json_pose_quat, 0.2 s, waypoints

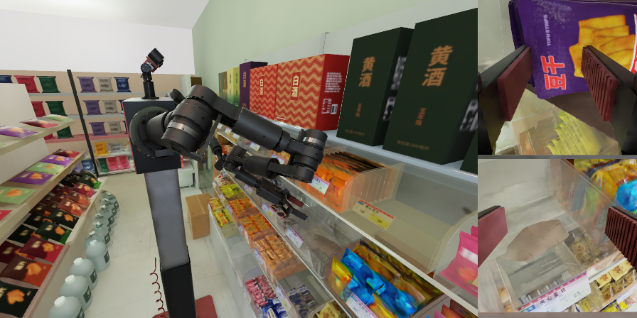R 460 -389 222, 75 -44 -49, -51 -86 0, 79. L 605 313 130, 81 38 -45, -41 -18 -90, 42. Camera -44 -915 700, 35 87 -34, 93 -38 0
{"right": {"position": [0.460, -0.389, 0.222], "rotation": [0.133, 0.833, -0.228, 0.486], "gripper": 0.079}, "left": {"position": [0.605, 0.313, 0.130], "rotation": [0.445, -0.716, 0.458, -0.281], "gripper": 0.042}}

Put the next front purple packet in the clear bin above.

{"right": {"rotation": [0.135, 0.832, -0.229, 0.487], "gripper": 0.080}, "left": {"position": [0.604, 0.313, 0.126], "rotation": [0.446, -0.716, 0.458, -0.281], "gripper": 0.043}}
